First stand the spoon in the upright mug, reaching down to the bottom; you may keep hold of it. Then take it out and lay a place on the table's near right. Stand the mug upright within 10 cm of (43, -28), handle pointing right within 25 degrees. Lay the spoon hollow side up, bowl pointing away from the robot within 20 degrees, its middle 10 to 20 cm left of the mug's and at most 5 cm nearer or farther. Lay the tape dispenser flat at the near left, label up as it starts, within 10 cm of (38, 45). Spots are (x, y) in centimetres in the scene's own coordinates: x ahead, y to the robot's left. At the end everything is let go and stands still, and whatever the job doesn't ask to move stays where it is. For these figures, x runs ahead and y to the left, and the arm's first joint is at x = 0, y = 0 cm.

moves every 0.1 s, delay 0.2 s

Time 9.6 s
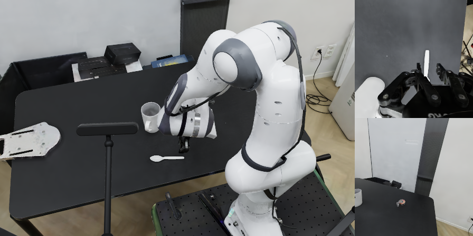C551 R504777437481598499507500400047e545618394

R505488491500498501532
R505489492500499500523
R505489492500499500515
R506489494500499500506
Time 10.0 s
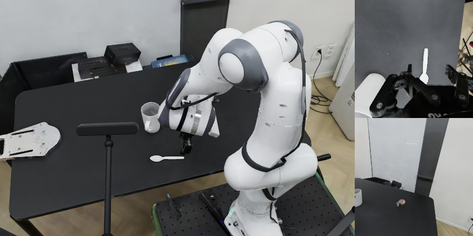C551 R504776436479598499508500400085e547616391

R505489495
R504490498
R502492501
R500496501
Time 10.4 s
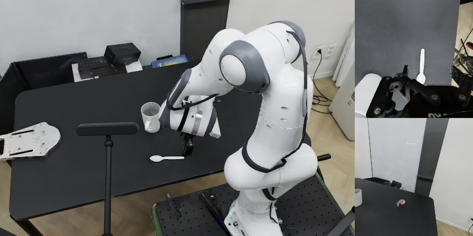C551 R505774434479598498509500400088e547615389

hold
R499501501
R499503501
R499503501
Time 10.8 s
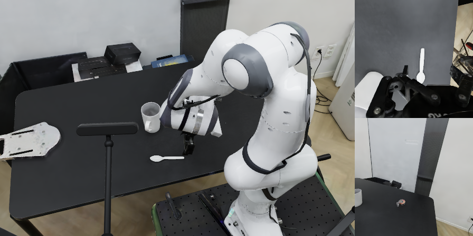C551 R506773434479598499509501400088e548614386

R499503501
R499503501
R499503501
R499503501
R498503501
R498502501
R498501502
R498501503
R499500503
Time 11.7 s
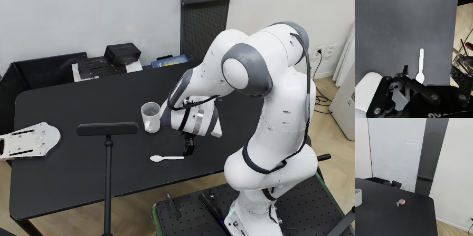C551 R505773434479598498509500400088e548614386

R499500502
hold
hold
hold
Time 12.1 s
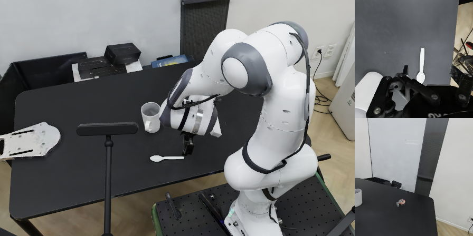C551 R505773434479598498509500400088e547614387

hold
R501513501500500495460
R501525501501500491460
R500537501501501488460
R497542498501502489460
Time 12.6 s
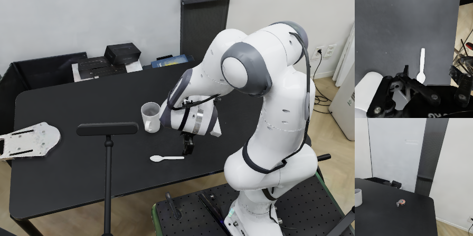C551 R506775435482598499510500401077e546616389

R495540498501502490467
R495532500501502492476
R496526502501502494486
R497520503501502496495
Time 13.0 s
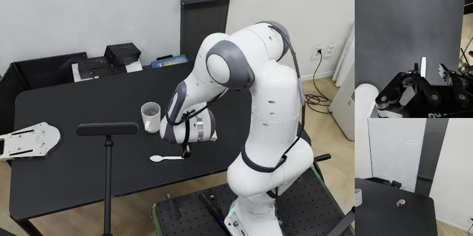C551 R506786434492600499510499401040e539621397

R498517503501502497500
R499514502501502498500
R499510501
R498509500
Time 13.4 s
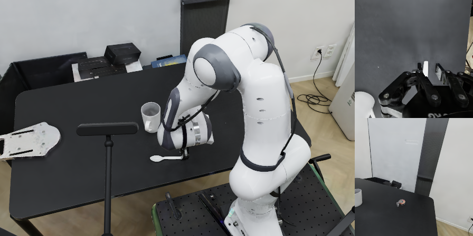C551 R506791435495600499510499400035e533625400

R498509500
R497507500
R497507499
R497507499
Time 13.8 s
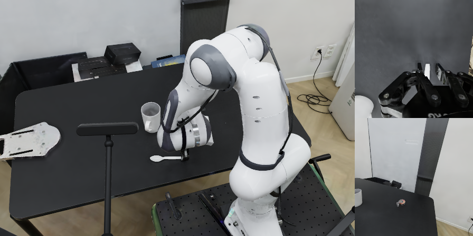C551 R506794435496600499510499400035e531627403

R497505499
R497504498
R497502498
R497502498
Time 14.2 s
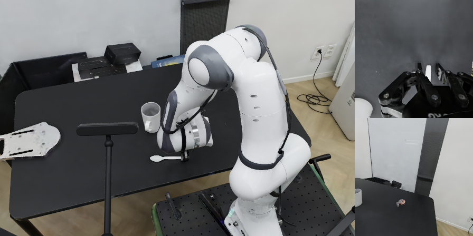C551 R506795435496600499510500400035e530628404

R497502498
R497502498
R498502498
R498502497
R499502497
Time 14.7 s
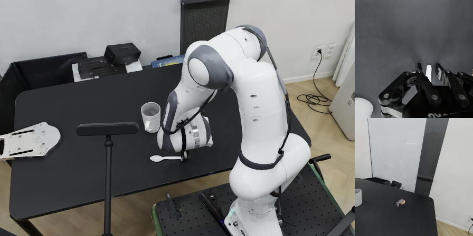C551 R505795436496600500509500400035e530628404

R499502497
R500502497
R500502497
R500502497
